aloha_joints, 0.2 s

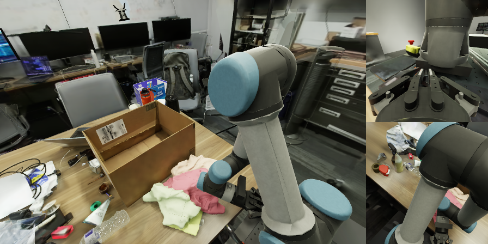R joints -200 -59 142 -100 -123 170, 91 -32 78, -94 -24 -24, -24 97 1, 15. Camera 170 406 765, 48 -65 -59, -83 -56 -5
[-3.487, -1.023, 2.477, -1.748, -2.142, 2.975, 0.17]

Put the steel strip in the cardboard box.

[-3.485, -1.030, 2.481, -1.752, -2.140, 2.974, 0.17]
